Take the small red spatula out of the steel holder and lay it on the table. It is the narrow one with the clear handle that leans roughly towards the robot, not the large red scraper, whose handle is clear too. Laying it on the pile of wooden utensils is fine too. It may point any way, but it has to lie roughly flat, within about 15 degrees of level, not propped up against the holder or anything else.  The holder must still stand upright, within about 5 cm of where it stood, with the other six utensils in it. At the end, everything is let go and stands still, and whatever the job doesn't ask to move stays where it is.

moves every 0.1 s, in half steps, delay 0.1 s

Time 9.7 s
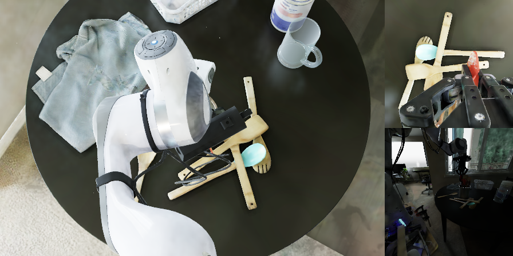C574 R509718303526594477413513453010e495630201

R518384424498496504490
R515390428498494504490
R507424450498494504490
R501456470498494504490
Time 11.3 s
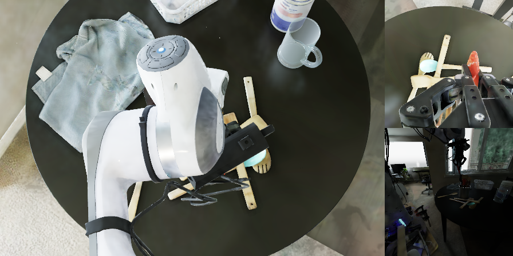C574 R512697290526594478414512450010e495623185

R500504502
hold
hold
hold
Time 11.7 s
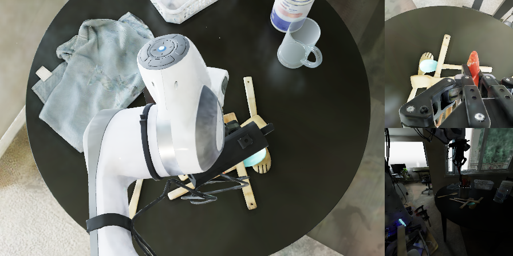C574 R512698290526594477414511450010e496623186

hold
R530504497504504506490
R558510495510506512490
R564510495512506514490
R574522500518506516490
R572534499520506518490
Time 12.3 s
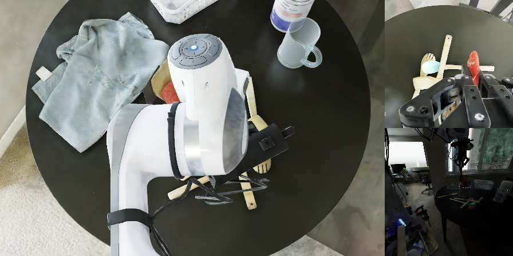C574 R521698291518596479411507454010e498623186

R574544500522506518490
R552536495518504514490
R552540497518504514490
R550544503520504516490
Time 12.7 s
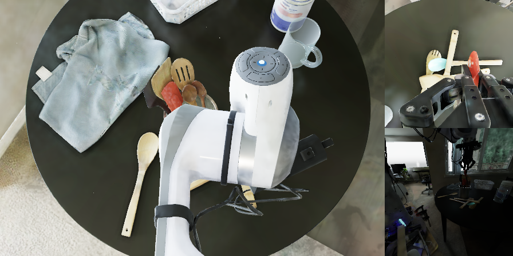C574 R532703292510598484409502458010e501623185

R558552509522506518490
R548544505518504512490
R550550509518506512490
R550558517520506514490
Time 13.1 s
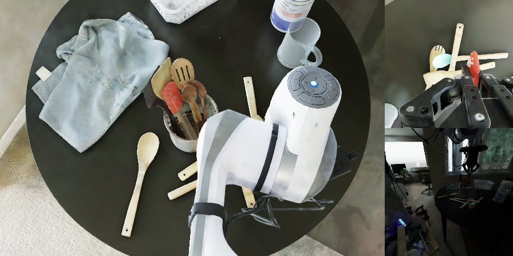C574 R541709293500600492408497462010e504623185

R556568521522506518490
R546556515518504512490
R550560517516506512490
R548562521518506514490
